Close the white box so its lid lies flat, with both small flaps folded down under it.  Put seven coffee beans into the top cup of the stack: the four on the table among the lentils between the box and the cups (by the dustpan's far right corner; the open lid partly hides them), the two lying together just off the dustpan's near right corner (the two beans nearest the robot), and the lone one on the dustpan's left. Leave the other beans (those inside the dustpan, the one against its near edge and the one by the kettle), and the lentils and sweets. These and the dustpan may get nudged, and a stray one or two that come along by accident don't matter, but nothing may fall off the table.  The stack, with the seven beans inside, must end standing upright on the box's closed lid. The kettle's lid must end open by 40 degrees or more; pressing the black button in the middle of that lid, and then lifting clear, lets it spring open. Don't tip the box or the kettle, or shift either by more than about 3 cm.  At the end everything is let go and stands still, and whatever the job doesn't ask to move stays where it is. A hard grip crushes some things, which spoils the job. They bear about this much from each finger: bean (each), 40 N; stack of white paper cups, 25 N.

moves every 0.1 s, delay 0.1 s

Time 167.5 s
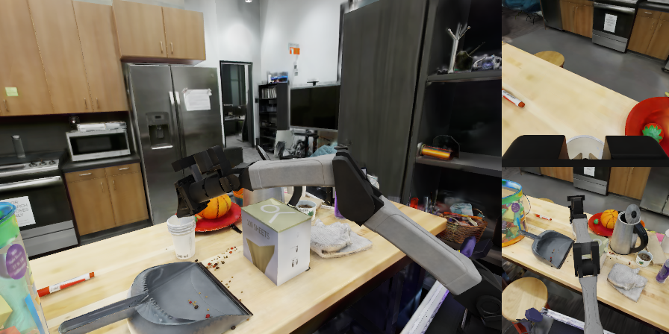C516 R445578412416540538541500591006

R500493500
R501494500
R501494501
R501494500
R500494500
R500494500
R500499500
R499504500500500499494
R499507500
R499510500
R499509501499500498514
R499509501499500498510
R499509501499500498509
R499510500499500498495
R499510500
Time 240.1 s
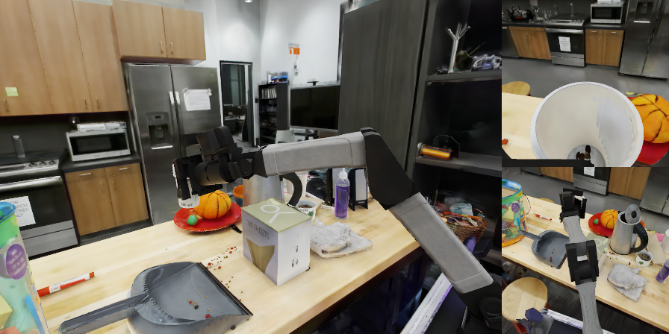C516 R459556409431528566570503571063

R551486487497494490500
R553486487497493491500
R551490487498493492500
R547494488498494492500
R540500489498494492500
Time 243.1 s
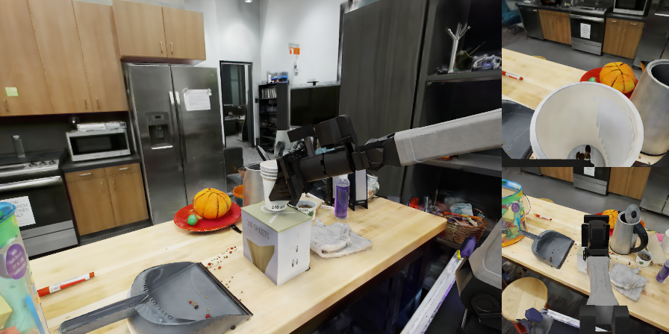C516 R515559397421534551554500584063

R501516501
R501515501
R501514501
R501514501
R501514501499500497500
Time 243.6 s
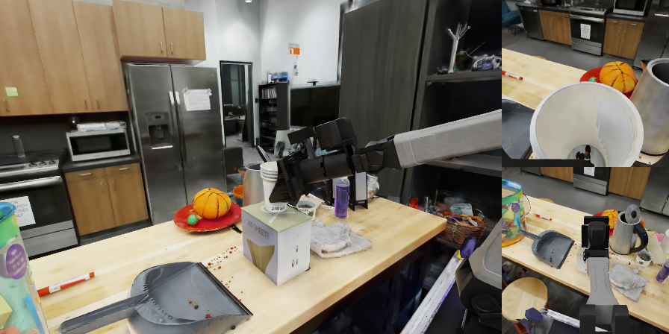C516 R515560397421534551554500584063

R501514500499500497500
R501513500499500497500
R500510501
R499507501
R499505501
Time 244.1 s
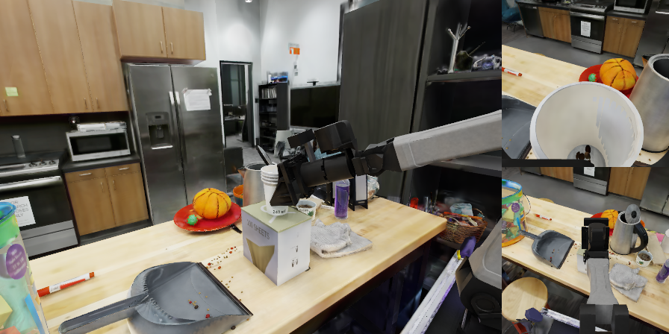C516 R516562397421535550554499584063

R499505501
R499505501
R500504501
R500502500
hold
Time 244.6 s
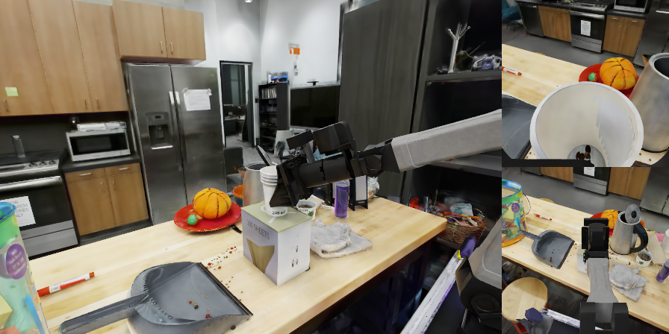C516 R515563397421536550554499584063

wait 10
R500501500499500500514
R500501500499500500511
R500501500499500500508
hold
hold
hold
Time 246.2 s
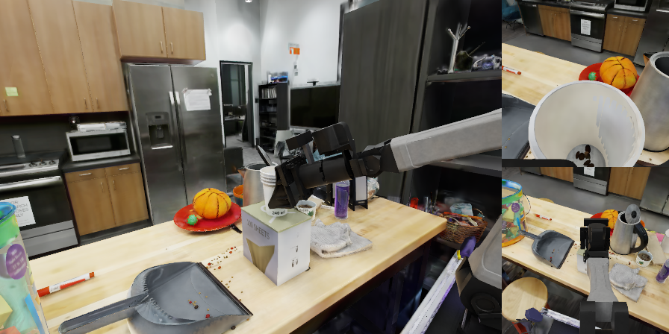C516 R515563398422536550554499584074

hold
R506497497
R511494493
R521489485
R530484478
R537477474
R538475473
R534482476
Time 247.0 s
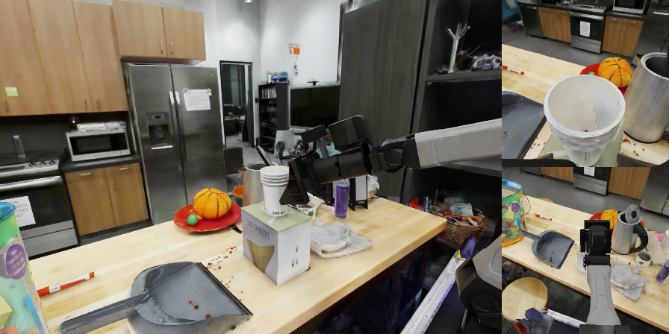C516 R524556392421534551554499584074

R536484474498499497500
R539483472497499496500
R539475471498499497500
R537464473
R525468481
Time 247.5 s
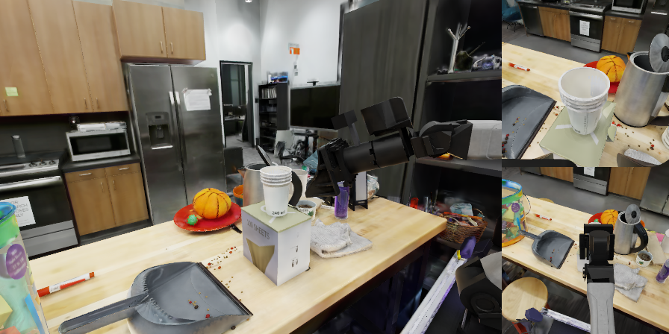C516 R538548384422536551554499584074

R515481487
R508495492
R506500494498499498500
R504496495
R503494496
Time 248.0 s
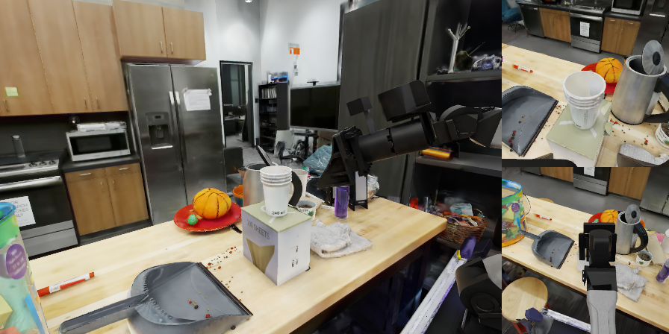C516 R541545382422537550554499584074

R502492497
R501491498
R500492498
R501495499
R501497499
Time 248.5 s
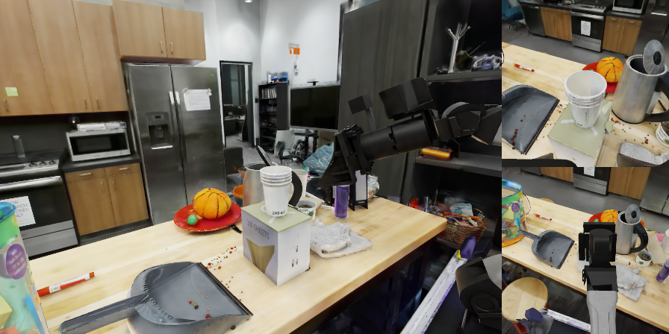C516 R541544381421537550553500585074

hold
hold
hold
hold
hold
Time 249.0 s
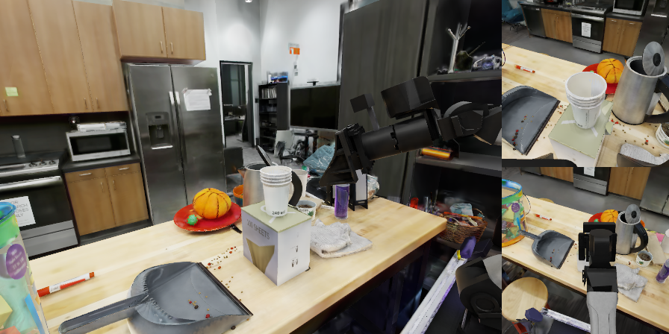C516 R541543381421536550553500585074

hold
hold
hold
hold
hold
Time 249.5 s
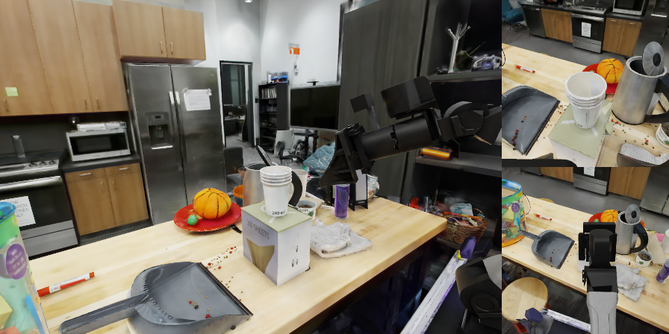C516 R541543381421536550553500585074

hold
hold
hold
hold
hold
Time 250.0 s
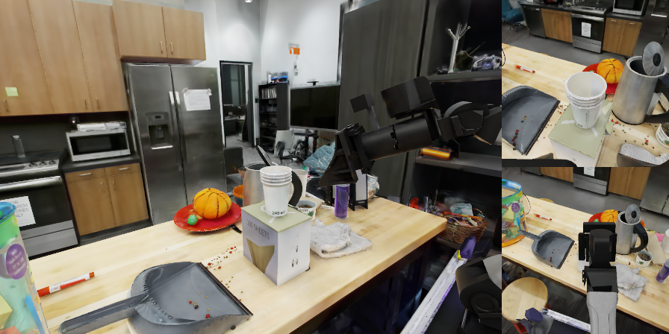C516 R541543381421536550553500585074

done
